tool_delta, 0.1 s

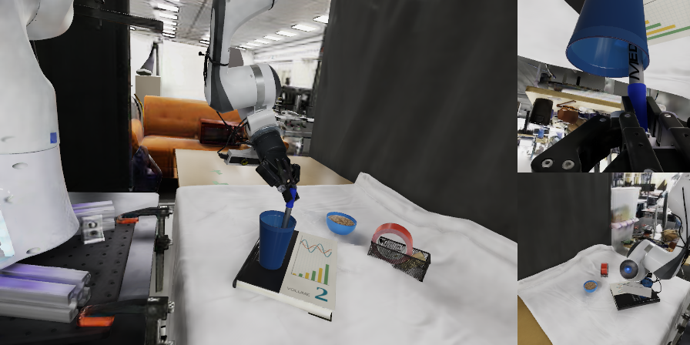R 108 233 586, 42 62 -66, 79 11 60, 18. Camera 429, 4 30 95, 99 -14 0

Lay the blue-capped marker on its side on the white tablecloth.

R433484446502500499483
